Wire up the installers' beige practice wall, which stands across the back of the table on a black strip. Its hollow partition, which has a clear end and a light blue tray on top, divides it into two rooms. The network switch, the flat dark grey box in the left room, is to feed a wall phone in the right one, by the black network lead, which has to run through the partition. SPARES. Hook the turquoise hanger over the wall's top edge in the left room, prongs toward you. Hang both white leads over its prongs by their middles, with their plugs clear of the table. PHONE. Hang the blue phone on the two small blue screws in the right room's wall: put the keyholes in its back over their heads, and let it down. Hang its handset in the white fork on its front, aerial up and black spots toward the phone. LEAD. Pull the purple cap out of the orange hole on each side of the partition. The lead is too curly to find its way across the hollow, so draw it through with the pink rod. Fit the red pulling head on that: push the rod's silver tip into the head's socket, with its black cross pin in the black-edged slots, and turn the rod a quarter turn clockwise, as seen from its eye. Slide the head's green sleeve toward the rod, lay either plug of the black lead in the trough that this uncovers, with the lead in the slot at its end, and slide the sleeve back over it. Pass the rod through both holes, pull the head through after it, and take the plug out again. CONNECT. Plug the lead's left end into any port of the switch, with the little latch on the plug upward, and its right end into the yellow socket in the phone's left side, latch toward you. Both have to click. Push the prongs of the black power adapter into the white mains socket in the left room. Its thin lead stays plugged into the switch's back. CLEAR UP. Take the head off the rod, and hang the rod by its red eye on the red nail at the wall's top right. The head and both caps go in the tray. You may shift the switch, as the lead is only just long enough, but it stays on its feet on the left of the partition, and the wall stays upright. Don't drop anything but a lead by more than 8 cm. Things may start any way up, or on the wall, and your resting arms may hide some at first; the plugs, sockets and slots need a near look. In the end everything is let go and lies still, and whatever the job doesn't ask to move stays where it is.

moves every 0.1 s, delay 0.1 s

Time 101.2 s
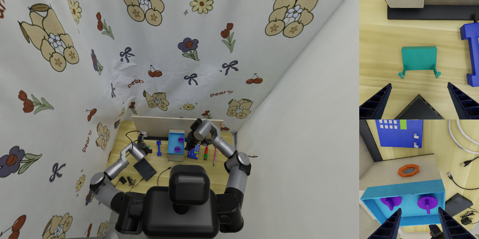C558 R517800380474596508480502402062e586746330 L437836385500591542600501499087e401760305

R510516508504517506528
R510516508504517506512
R511517506503517505500
R512518505503518505500
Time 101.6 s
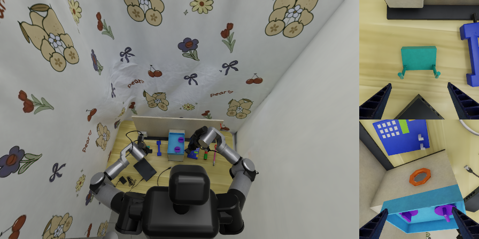C558 R522806384469593521455505411095e593753323 L438836385500591542600500499087e401760305

R512520504503518505500
R513522502502518504500
R513524501501518503500
R514525500501518503500
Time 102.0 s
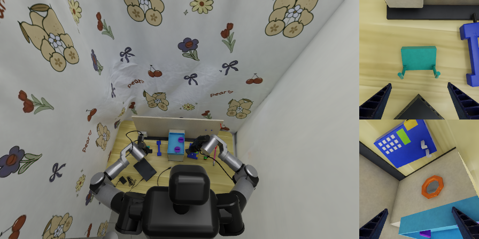C558 R527814386471590533432505427095e598760315 L438836385500591542600500499087e401760305

R513526499500518503500
R513526499500518503500
R511524501499518502500e490522485
R510523501497518501500e485521489
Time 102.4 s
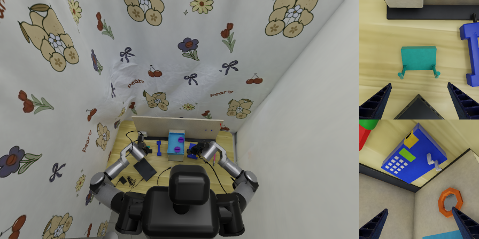C558 R533824387478588541415503448095e597767309 L438836385500591542600500499087e401760305

R509519504496518501500
R510518507496518501500
R507516509495518500500
R506514510493518499500
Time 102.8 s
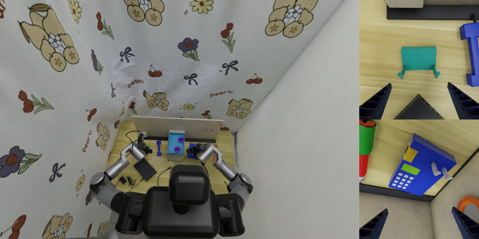C558 R537831389487590541404499472095e591773307 L438836385500591542600500499087e401760305

R504511512493518499500
R506511513493518499500
R505510512494516499500
R504508510495514499500e475499511
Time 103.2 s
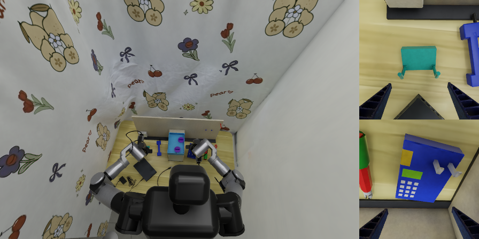C558 R538836394497594534400498498095e581773313 L438836385500591542600500499087e401760305

R503507507495511500500e478499508
R502505504497507500500
R503503504498506499500
R501504504497506500500
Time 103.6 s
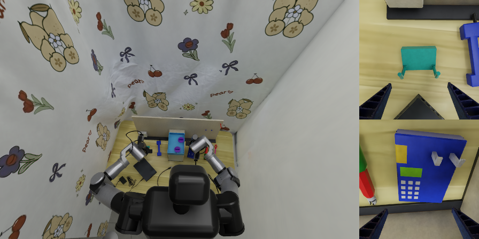C558 R539839396502596529401499512095e573772317 L438836385500591542600500499087e401760305

R502504505497507500500
R503505504497507500500
R502504504497507500500
R501503504498505499500
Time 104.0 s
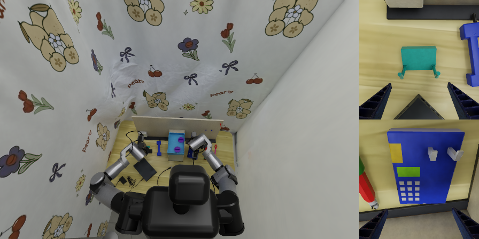C558 R540840398504597524402499521095e570771320 L438836385500591542600500499087e401760305

R500501502
hold
hold
hold
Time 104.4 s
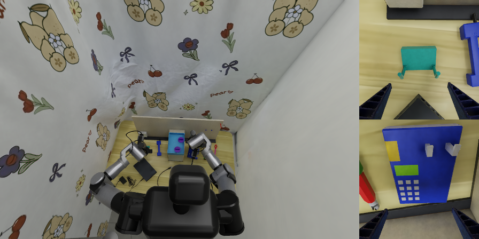C558 R540841399506597523403500524095e567769321 L438836385500591542600500499087e401760306

R499511500500500501500 L499508503
R497520500 L499516506
R499517498 L499513504
R500514499 L499510504
R500515501 L499511506
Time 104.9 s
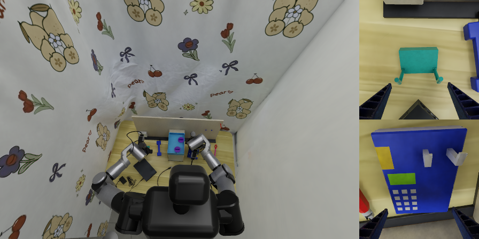C558 R539846399504597523403499524095e566770321 L438841387500591542600500498087e403762306

R500515500500499500500 L499512505
R500510501 L499508503
R500505500 L499506503
L499506504
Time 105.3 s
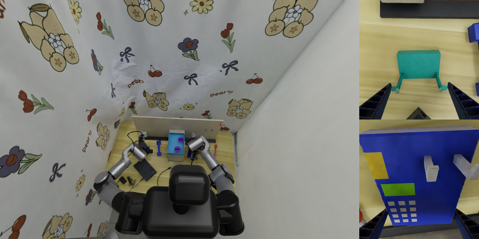C558 R539851400504597523403498524095e564770320 L438845388500591542600500499087e405764307

L499506503
L500505503
L500505502
L499505503
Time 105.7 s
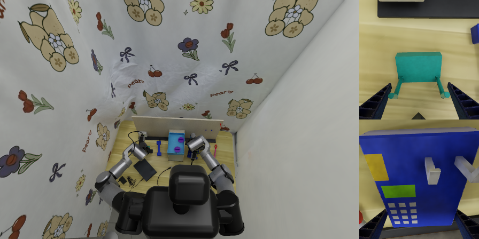C558 R539851399504597523403499524095e564770320 L438847389500591542600500499087e406765308

L499505502
L500503502
hold
hold
